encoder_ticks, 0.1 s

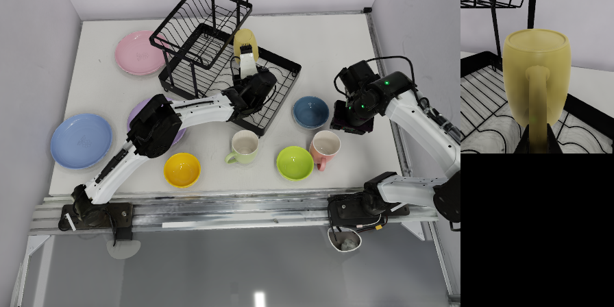R joints 25 66 57 -70 -2 38, 191 -305 167, 16 11 -98, 20 97 14, 42. L joints -59 148 117 2 -56 -32, 450 -65 122, 96 1 -27, 4 -99 11, 13. Camera -240 3 1009, 40 0 -92, -4 -100 -2
2330,2799,2699,1255,2023,2485,42,1382,3734,3375,2071,1414,1679,13

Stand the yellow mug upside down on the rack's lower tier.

2335,2829,2666,1223,2033,2498,42,1397,3762,3357,2069,1366,1689,0
